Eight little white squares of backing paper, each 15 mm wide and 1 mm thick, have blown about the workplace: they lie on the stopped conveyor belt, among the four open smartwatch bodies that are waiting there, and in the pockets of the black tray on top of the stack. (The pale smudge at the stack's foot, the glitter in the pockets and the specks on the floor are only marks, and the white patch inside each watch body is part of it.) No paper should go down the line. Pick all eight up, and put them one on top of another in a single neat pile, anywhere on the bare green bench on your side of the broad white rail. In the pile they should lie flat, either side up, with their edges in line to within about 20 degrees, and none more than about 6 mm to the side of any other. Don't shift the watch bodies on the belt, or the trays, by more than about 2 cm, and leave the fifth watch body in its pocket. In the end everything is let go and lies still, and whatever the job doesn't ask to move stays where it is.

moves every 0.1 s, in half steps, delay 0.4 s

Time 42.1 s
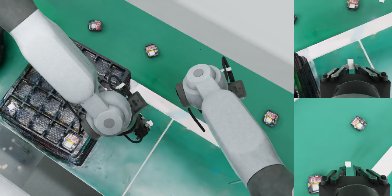C571 R563743317535593508521501402021e559625237 L504743311530593520557500418015e430619347

R497510502 L497506499e508494497
R495506503 L497504499e508492497
R495504503
R495504503
R495506503500498500491 L498500501500500500508
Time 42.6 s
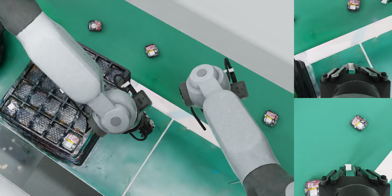C571 R565747318535593507520500402021e557629238 L507745312530593520557500418015e431621345

R496506501500498500491 L498500501500500500508
R494506499500500500494 L500500500500500500506
R494506499
R494506499
R494506499
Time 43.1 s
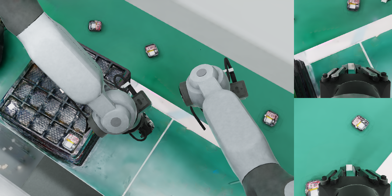C571 R565747318535593508520501402015e557629238 L507746312530593520557500418021e432620345

R492498498 L497490499
R492490498 L494478499
R487482499501498502500 L485466503
R490474499502498499500e505496487 L478458503500496500500
R482472498500496500500 L461438502501494502500
R471474500501494502500 L448420499501494502500
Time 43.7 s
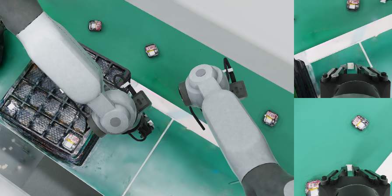C571 R564747318535593508520500402015e557629238 L506744312530593520557500418022e432619346

R454474497500490500500 L437410496500494500500
R442472496502488499500 L429410495500496500500
R425480493503486501500 L413424496500496500500
R426486490500486500500 L404438497500494500500
R422492488500484500500 L390460497499494503500
